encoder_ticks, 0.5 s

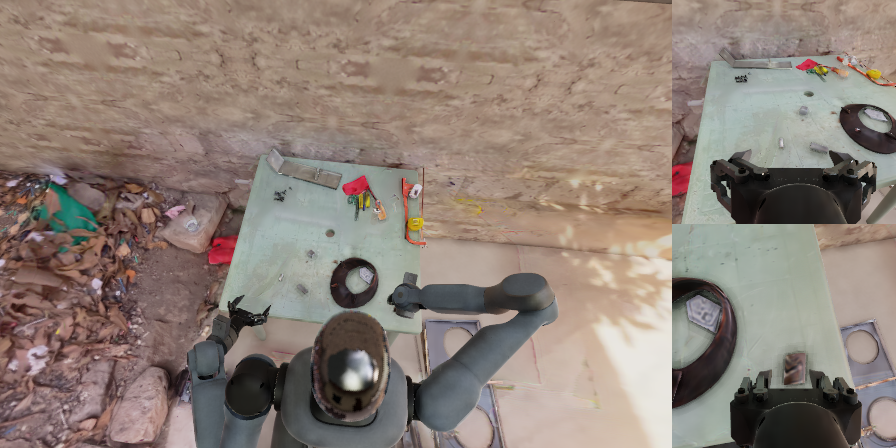R joints 40 46 -108 118 150 8 51, 385 -198 59, 26 -5 -97, -17 -98 1, 51. L joints 108 -81 -73 -136 -15 34 45, 303 321 182, 79 -24 -56, -27 -96 3, 103. Camera -87 25 1430, 51 4 -86, 10 -99 2
2506,2572,815,3394,3751,2135,2634,51,3280,1127,1214,505,1878,2437,2565,103

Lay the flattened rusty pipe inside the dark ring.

2464,2550,849,3395,3748,2163,2662,50,3280,1127,1214,505,1878,2437,2565,103
